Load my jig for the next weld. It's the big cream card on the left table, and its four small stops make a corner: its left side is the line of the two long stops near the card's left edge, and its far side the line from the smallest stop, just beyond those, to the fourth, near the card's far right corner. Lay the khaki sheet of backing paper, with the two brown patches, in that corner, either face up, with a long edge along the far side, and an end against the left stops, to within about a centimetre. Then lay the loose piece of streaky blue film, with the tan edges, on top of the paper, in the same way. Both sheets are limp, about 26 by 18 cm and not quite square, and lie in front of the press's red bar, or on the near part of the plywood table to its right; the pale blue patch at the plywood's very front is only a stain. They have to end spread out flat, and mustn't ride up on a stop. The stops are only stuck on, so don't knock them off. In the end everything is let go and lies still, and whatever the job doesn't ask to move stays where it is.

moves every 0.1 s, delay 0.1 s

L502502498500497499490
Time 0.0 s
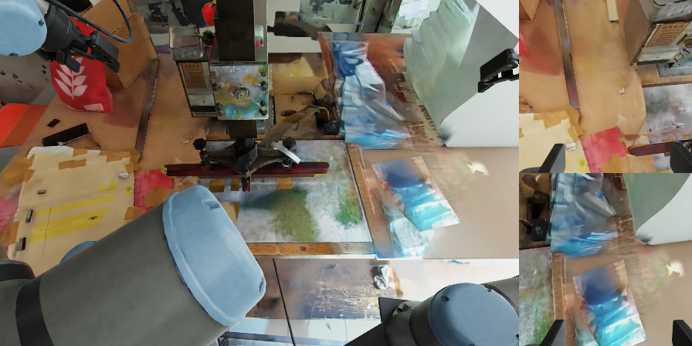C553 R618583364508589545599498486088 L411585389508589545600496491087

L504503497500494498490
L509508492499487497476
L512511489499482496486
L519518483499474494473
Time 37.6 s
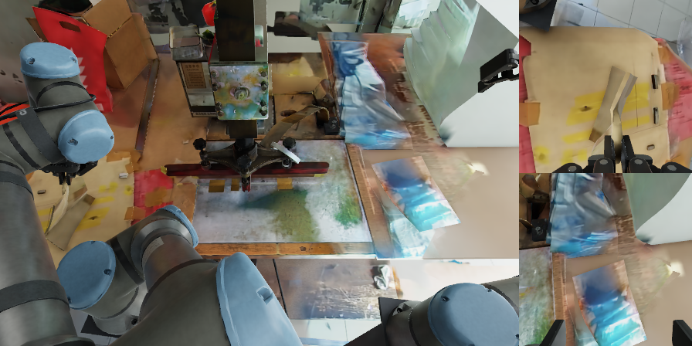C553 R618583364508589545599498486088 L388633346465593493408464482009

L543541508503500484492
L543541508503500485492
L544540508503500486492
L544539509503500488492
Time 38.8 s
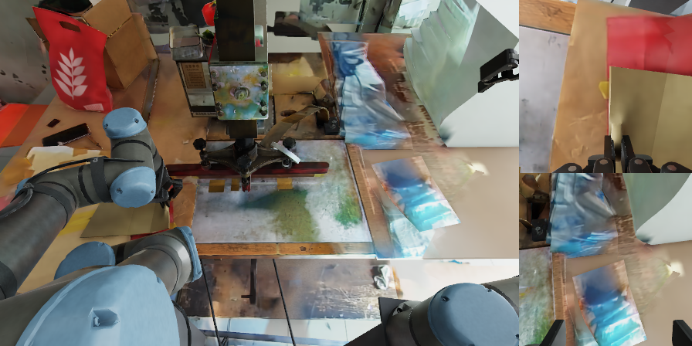C553 R618583364508589545599498486088 L433673355499600500402499480009

L518523503
L512515502
L508511501
L503504501
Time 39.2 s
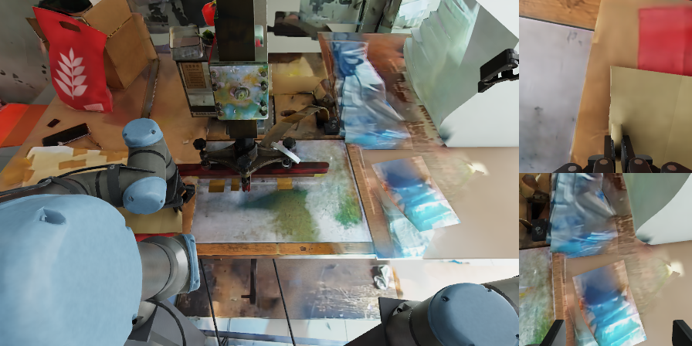C553 R618583364508589545599498486088 L438679356500600499402500480009

L502502500
hold
hold
hold
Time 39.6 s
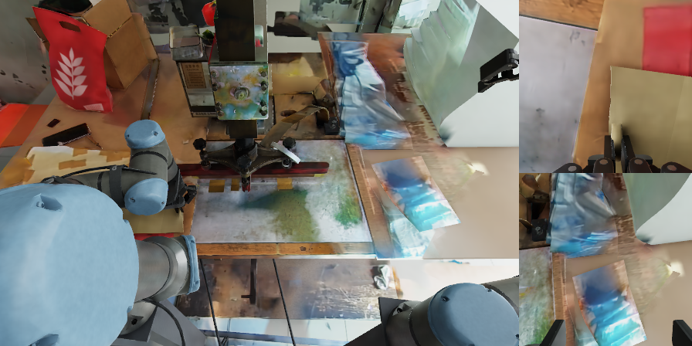C553 R618583364508589545599498486088 L438680356500600499402500480009

hold
L497500501501499500492
L494500502
L486499504500496500492
L481499505500495500492
L472498508500493500492
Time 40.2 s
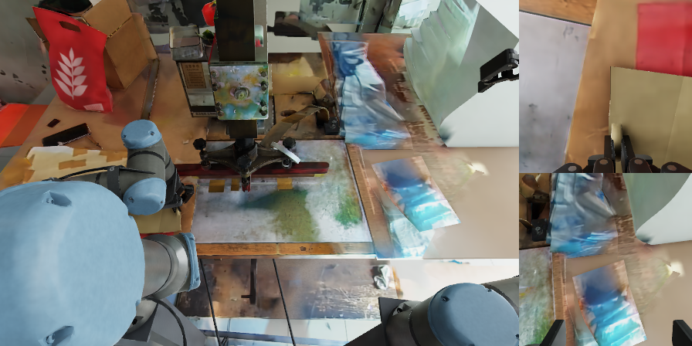C553 R618583364508589545599498486088 L434680357500600499403500476009

L468498509500492500492
L464498510500491500492
L463498510500490500492
L462499510500491500492
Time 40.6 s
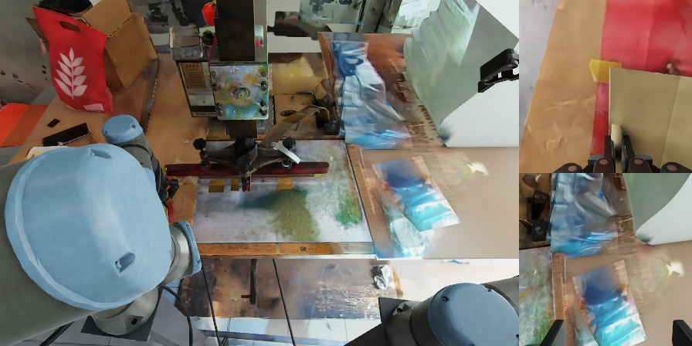C553 R618583364508589545599498486088 L422679360500600500406500466009

L462498511500490500492
L463499512500491500492
L463498513500491500492
L464499513500492500492
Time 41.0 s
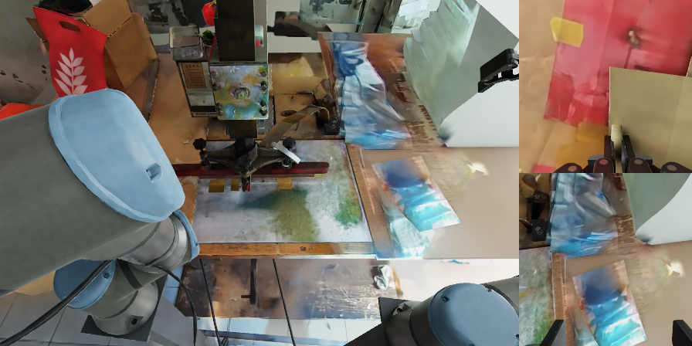C553 R618583364508589545599498486088 L409679364500600499410500455009

L465499513500492500492
L466499514500492500492
L466499515500492500492
L467499514500492500492
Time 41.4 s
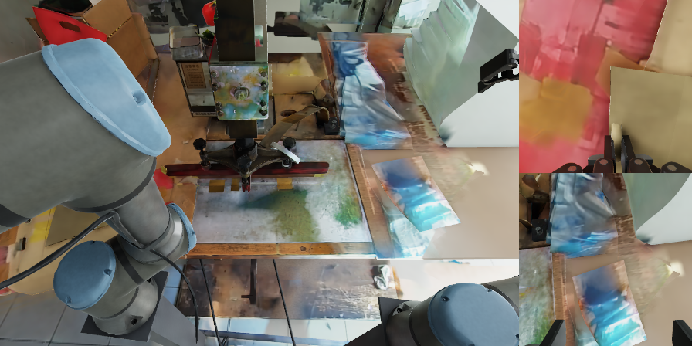C553 R618583364508589545599498486088 L396678368501600499415500447009

L468500513500493500492
L471500511500494500492
L474500511500495500492
L480499508500497500492
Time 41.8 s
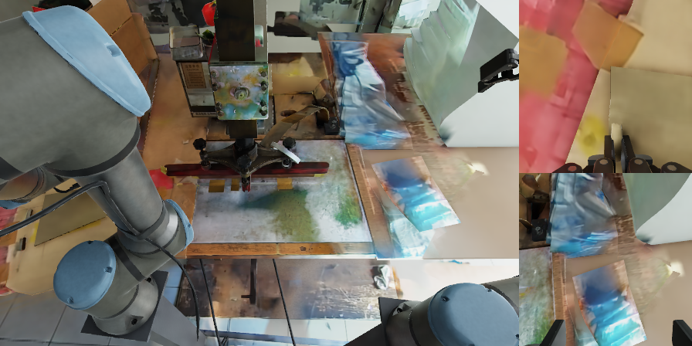C553 R618583364508589545599498486088 L386679373501600499420500440009

L484499506500498500492
L490499503
L494500502
L497500501
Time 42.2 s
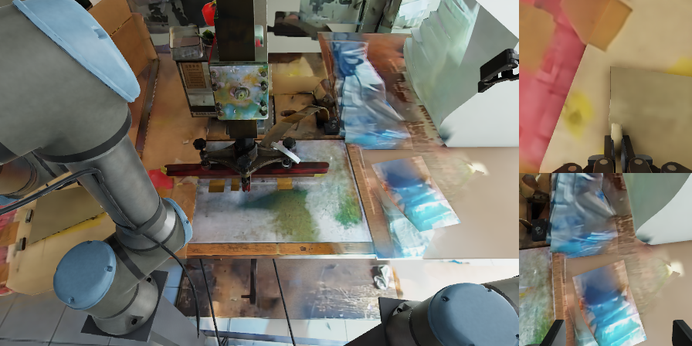C553 R618583364508589545599498486088 L382678374501600499421500439009

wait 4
L499500500
L498500499
L498500498
L498500498
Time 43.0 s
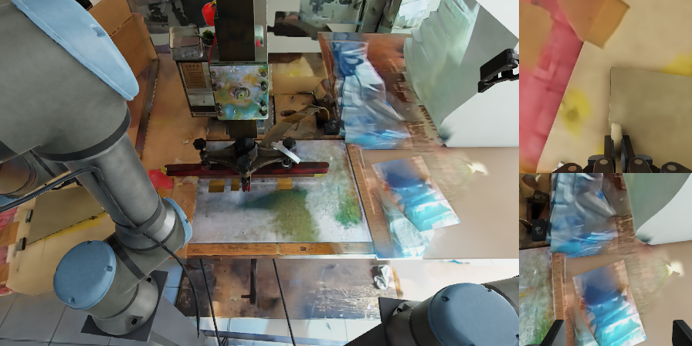C553 R618583364508589545599498486088 L381678374501600499421500439009

hold
hold
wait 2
R500503501500502500500
R500506503499503501500
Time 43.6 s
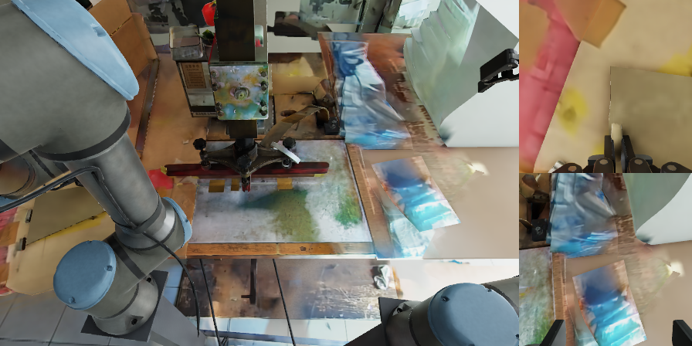C553 R618583364508589545599498486088 L381678374501600499421500439009

R499514507498507502500 L500500500500500500514
R498520509497509503500
R497530514496513504492 L500498500500500500508
R497536516495515504492 L500497500
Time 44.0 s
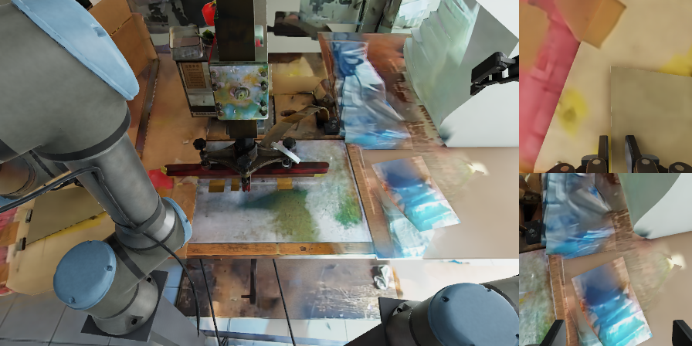C553 R617590367510591541597501475088 L381678374501600499421500439022

R496543520495518505487 L500489500
R495546521494520506494 L499483500500498500500
R495548522494521507490 L501477499500493500500
R496548522493521507494 L503476498500488500500
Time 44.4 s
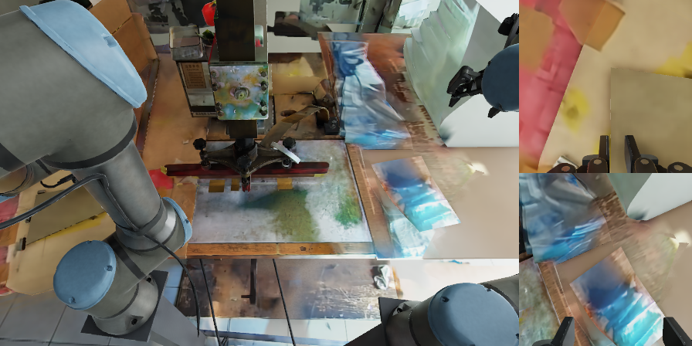C553 R616606375512594531588505452075 L381673373501600499423500437016

R496548522494521506489 L507476496500480501500
R496549522494521506494 L510476495500476501500
R495548522494521506489 L514483492500468501500
R496548521494522506494 L516487491500464500500
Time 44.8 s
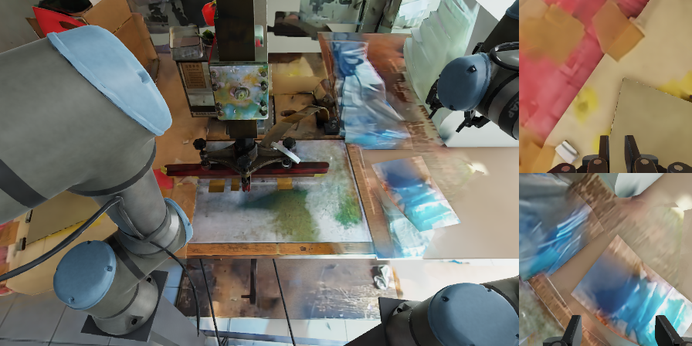C553 R614623383511597521572507431064 L384665371501600499444500417016

R496548522493522506490 L518493489500459500500
R496547522494522506494 L519494489500457500500
R495547522494521507490 L519495488500456501500
R495547522494521506494 L519494488500456501500
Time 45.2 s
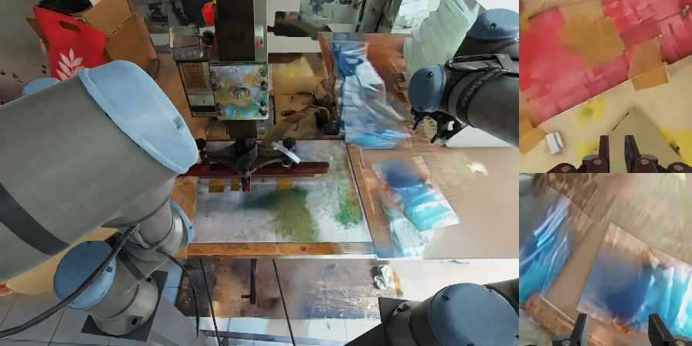C553 R612641390508599510549505413053 L391663367501600500495500400016

R496544522494519506490 L519494488500457501500
R496541520495518505495 L519494488500457500500
R497533516496515505493 L519495488500457500500
R497528513497513504500 L519495488500457500500
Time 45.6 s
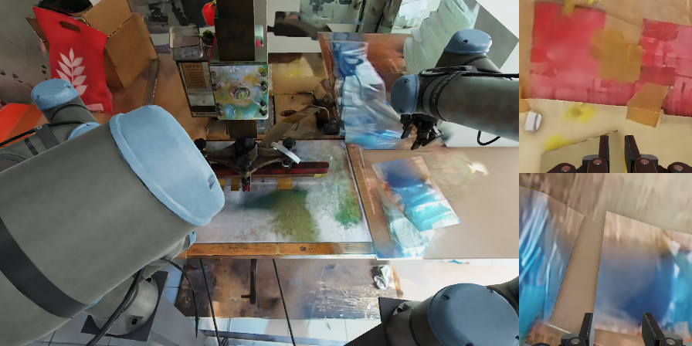C553 R611656398502600502528502404043 L398661362501600500548500412016

R499518509498508502500 L519495489500457500500
R499512507498506501500 L519494488500457500500
R500505503 L519494488500457500500
R500502502 L520494488499457501500
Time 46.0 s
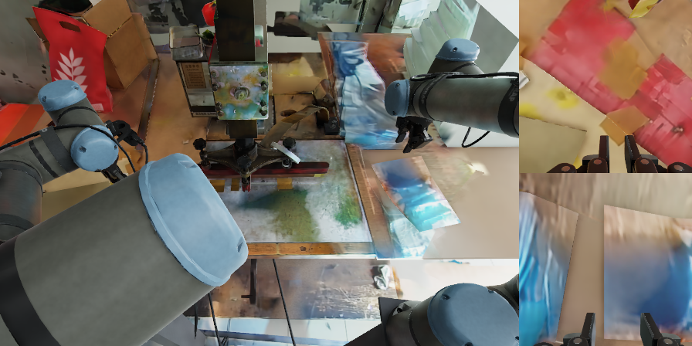C553 R611661400500600500520499402041 L405659358501600501587500450016

L518495489499460501500
L517495490500463501500
L513496492501470500500
L512497493500475500500
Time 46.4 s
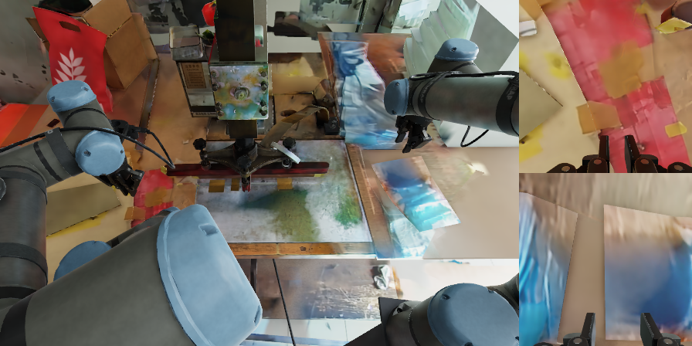C553 R611661400500600499519499402041 L412657355500600500600500496016

L507498496500483500500
L505498498500488500500
L501498499500494500500
L501500500
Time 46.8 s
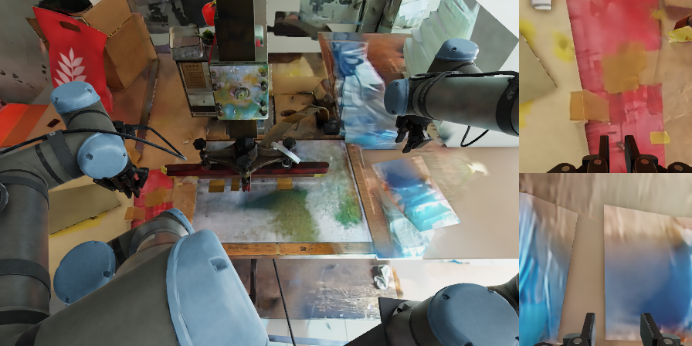C553 R611661400500600499519499402041 L414656353500600500599500513016

hold
hold
hold
hold
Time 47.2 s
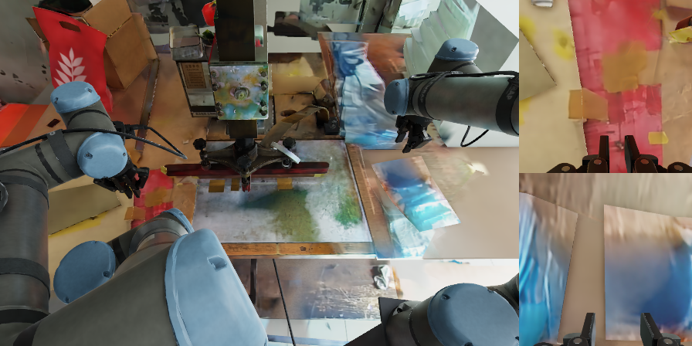C553 R611661400500600499519499402041 L414656353500600500599500514016

R500504500
R500507501
R499518502500500500494
R499526502500500500494
R500534502500500500491
R500536502
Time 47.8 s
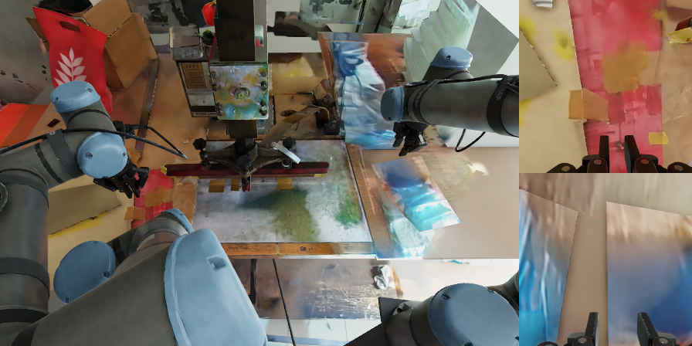C553 R611669401500600500519500402035 L414656353500600500599500514016

R500532502500500500495
R499527501
R499517500
R500512499
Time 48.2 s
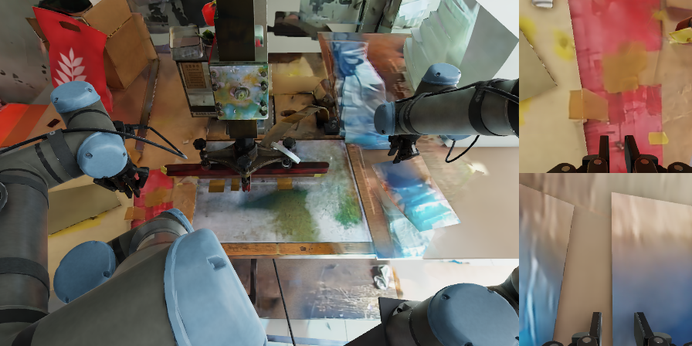C553 R610679402500600500519500402030 L414656353500600500599500514016

R500506499
R500505499
R500503499500500500470
R500502499500500500470
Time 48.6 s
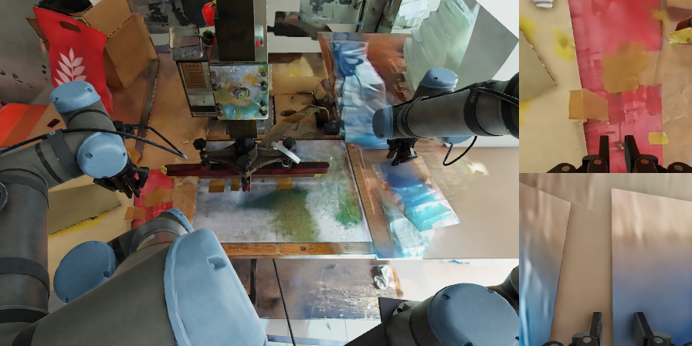C553 R610681402500600500519500402030 L414656353500600500599500514016

R500501499500500500470
R500500499500500500485
R500501498499500500492
R500500499499500500492
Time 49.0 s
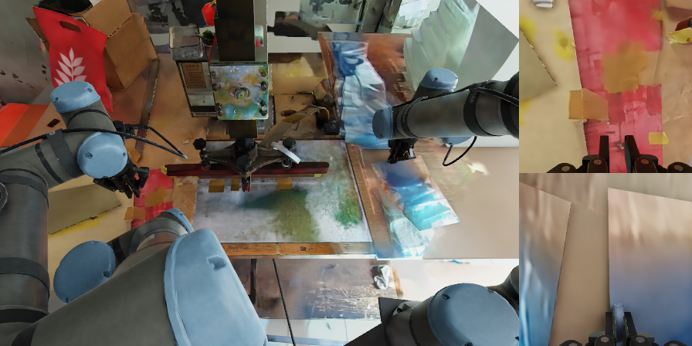C553 R610681402500600500519500402009 L414656353500600500599500514016

R500500499500500500492
hold
hold
hold
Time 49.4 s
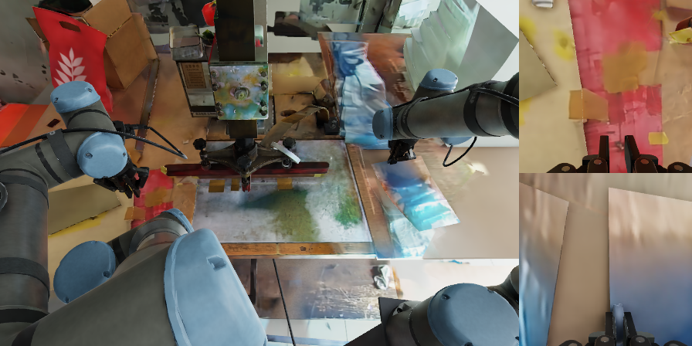C553 R610681402500600500519500402009 L414656353500600500599500514016

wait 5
R499497500
R498495499500499500492
R496490497500498500492
R495485495500496500492
R490481490500493500492
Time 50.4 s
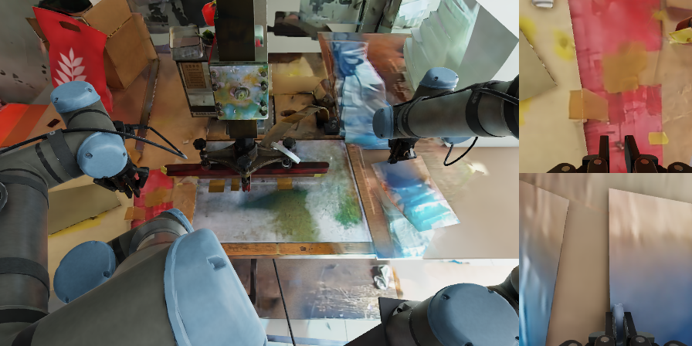C553 R610679401500600500521500402009 L414656353500600500599500514016

R487479487500490500492
R480480481500486500492
R476481478500483500491
R469486472500479500491
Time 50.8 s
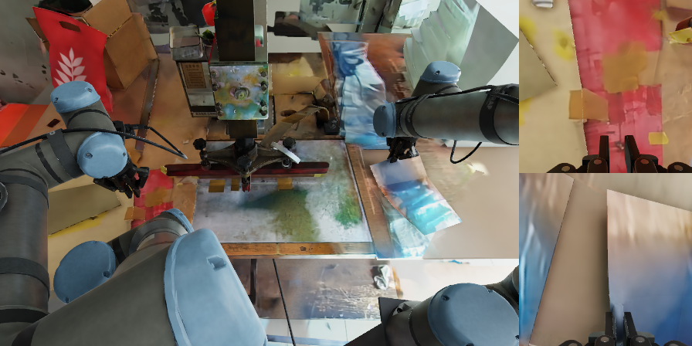C553 R603672395500600499536499407009 L414656353500600500599500514016

R467489470500476500491
R464494467500473501491
R464495466500472501491
R464497464500472500491
